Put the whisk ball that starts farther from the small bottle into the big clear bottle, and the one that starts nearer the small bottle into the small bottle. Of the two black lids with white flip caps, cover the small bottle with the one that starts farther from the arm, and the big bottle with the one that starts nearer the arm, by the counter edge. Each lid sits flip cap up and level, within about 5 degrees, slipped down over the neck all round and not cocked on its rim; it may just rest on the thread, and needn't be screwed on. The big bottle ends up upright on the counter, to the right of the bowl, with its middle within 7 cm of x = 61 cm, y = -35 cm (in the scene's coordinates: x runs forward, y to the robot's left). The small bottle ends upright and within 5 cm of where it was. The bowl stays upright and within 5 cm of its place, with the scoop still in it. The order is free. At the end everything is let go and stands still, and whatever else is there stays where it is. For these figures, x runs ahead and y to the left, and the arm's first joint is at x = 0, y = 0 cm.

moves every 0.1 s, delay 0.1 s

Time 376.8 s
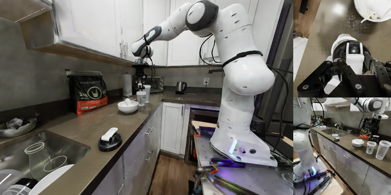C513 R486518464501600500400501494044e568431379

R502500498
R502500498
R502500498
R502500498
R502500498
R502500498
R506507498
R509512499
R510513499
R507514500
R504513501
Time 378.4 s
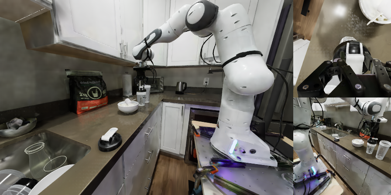C513 R489524464502600498400502495044e568431379

R498511502
R499510501
R499509501
R498507502
R497504503
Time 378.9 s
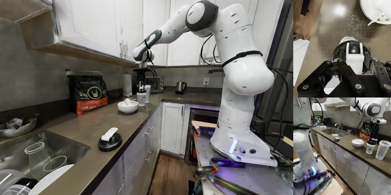C513 R489526463502600499400502495044e568431379

R497504503
R497504503
R498503502
R499502501
hold
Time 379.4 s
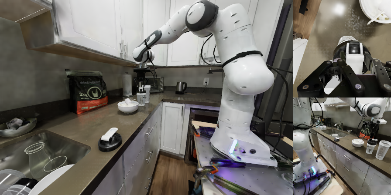C513 R489527464501600500400501495044e568431379

hold
hold
hold
R501501500500501500523
R501501500500501500523
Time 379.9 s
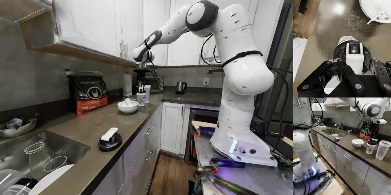C513 R488527464501600500400501495044e568431379

R501501500500501500523
R501500500500500500516
R500498500500500500506
R499496500
R499496500
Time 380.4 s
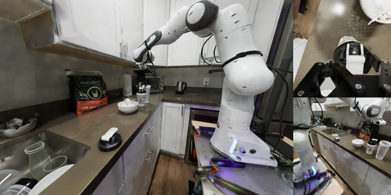C513 R489528464500600500400500495066e568431379

R499496500
R499497500
R500497500
hold
hold
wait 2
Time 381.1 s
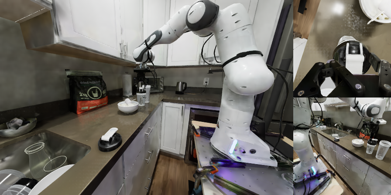C513 R488527464500600500400500495066e569431378

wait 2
R500486499
R500472499
R498466490500501500500
R497466481
R495475468500503499500
R494483458500504499500
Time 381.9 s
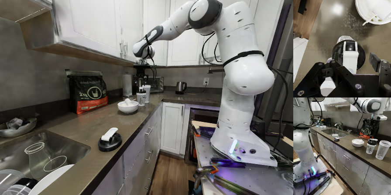C513 R487518462499600500400499494066e571429377

R494491453500505498500
R496498450501505498500
R499502448501505498500
R500503450502505498500
R500505450502505498500
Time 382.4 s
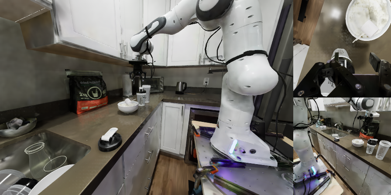C513 R482514445499600498400499497066e574426371

R499506451503505499500
R498507453503505500500
R497508454503505500500
R497509454503505500500
R497510455504505500500
